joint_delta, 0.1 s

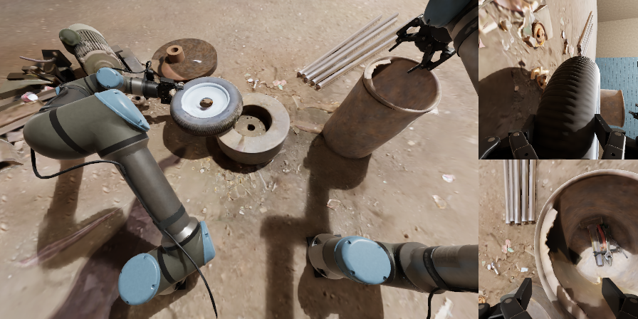R joints -102 -94 -82 -76 97 46, 561 -532 398, 33 3 -94, -79 -53 -29, 87. L joints -64 -140 -61 -113 31 48, 761 269 131, 8 -93 -35, 3 -35 94, 75. Camera 63 28 772, 44 -2 -90, -7 -100 -1

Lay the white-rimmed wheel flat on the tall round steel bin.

R513531485540591505500 L500500500500500500488
